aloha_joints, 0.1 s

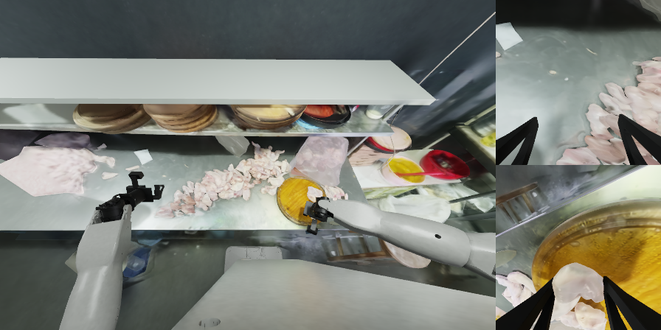R joints -31 -65 80 116 56 2 72, 327 -286 60, 8 -21 -97, 40 90 -16, 51. L joints -29 26 29 -113 21 48 19, 420 523 182, 71 1 -71, 1 -100 -1, 89. Torso joints -73. Base. Head 0 58. Camera 161 62 822, 52 0 -85, 1 -100 1
[-0.510, 0.452, 0.499, -1.967, 0.360, 0.832, 0.334, 0.99, -0.534, -1.129, 1.393, 2.032, 0.986, 0.035, 1.262, 0.57, -0.073, 0.000, 0.000, 0.000, 0.000, 1.018]

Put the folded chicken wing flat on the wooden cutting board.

[-0.510, 0.452, 0.499, -1.967, 0.360, 0.832, 0.334, 0.99, -0.530, -1.122, 1.395, 2.027, 0.988, 0.035, 1.257, 0.51, -0.073, 0.000, 0.000, 0.000, 0.000, 1.019]
